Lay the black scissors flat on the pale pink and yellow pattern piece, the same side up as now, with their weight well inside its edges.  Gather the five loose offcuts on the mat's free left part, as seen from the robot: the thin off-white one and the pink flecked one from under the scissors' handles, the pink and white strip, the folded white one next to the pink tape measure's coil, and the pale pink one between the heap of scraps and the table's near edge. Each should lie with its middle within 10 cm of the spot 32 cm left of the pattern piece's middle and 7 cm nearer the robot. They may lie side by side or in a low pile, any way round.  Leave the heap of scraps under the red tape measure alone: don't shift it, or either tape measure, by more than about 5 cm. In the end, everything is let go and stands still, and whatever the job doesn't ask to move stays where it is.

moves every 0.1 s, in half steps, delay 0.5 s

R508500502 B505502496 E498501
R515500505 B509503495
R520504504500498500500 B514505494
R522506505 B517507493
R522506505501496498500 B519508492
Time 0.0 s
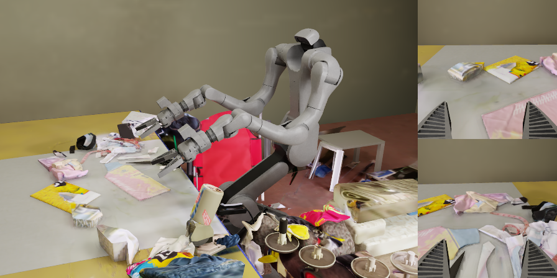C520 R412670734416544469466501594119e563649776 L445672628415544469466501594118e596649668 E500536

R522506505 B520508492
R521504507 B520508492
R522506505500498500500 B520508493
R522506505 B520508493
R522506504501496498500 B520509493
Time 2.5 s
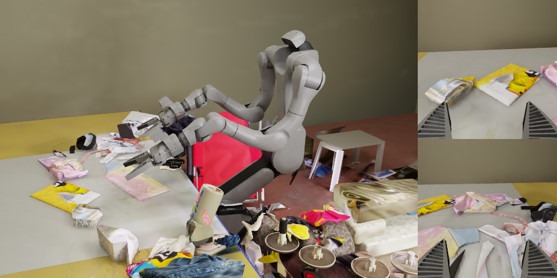C520 R414669735416544469466501594119e562657769 L414672622413543477475501597118e569649648 E500536

R522502505500498500500 B519508493
R521502507 B519509493
R521502508500498498500 B520509492
R521504506 B520509492
R521504506500496500500 B520509492
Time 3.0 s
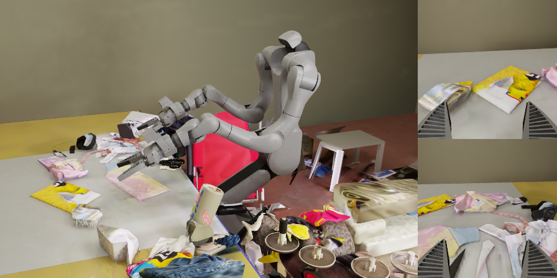C520 R414670735416544469466501594119e562658768 L408672621413543478476501597118e564649645 E500536

R521504506 B520508492
R519502508 B520508493
R519500506500498500500 B520508493
R521500506 B520509492
R521500506500498500500 B520509492
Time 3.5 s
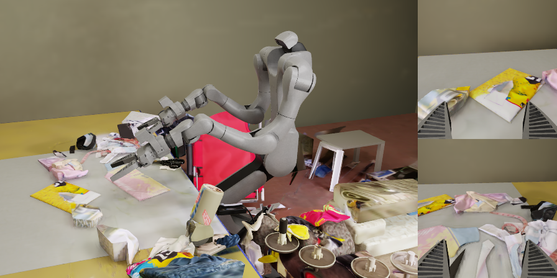C520 R414670735416544468465502594119e562658766 L402672620412543480478501598118e558649641 E500536

R521502506 B519509492
R519504507500496498500 B519509492
R519502505 B519509493
R521502508 B519508493
R523504506500498500500 B520508493
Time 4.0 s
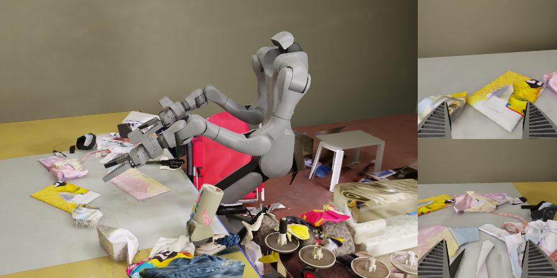C520 R414670735416544469466501594119e562659765 L395672619412543482480501598118e551649637 E500536

R523506506 B520508492
R519502505500496500500 B520509492
R519500505 B520509492
R519498507 B520509492
R520500505 B519509493
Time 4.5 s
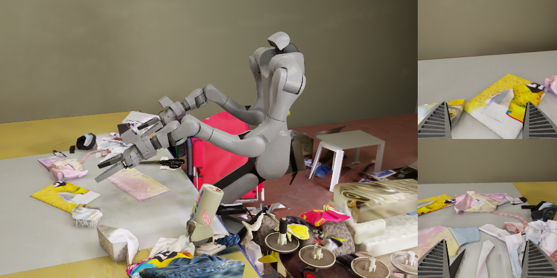C520 R415670735416545469466501594119e562659763 L388672618412543483482501598118e545649633 E500536

R520500505500498500500 B519509493
R522500505498496500500 B519508493
R522500505 B519508492
R520500505 B520508492
R520500504500496500500 B520509492
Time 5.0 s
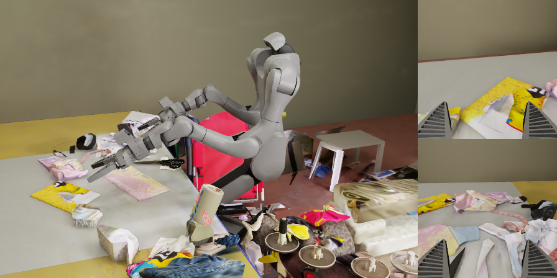C520 R415670735416545469466501594119e562659761 L381672617411543485484501599118e538649630 E500536

R520500504 B520509492
R519500506 B520509492
R520498504 B519509492
R520498504500496500500 B519509493
R520500504 B519508493
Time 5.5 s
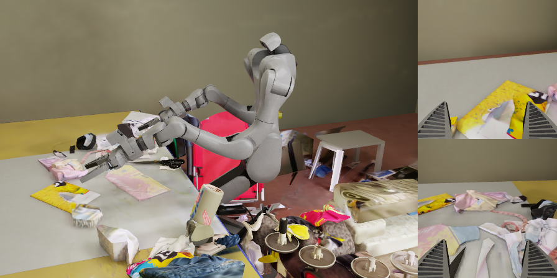C520 R415670735416545468465502594119e563658759 L375672617411543487485501599118e532649626 E500536

R520500506 B519508493
R522500504 B520508492
R522500504500496500500 B520509492
R514500501 B515507494
R504500500 B510506497
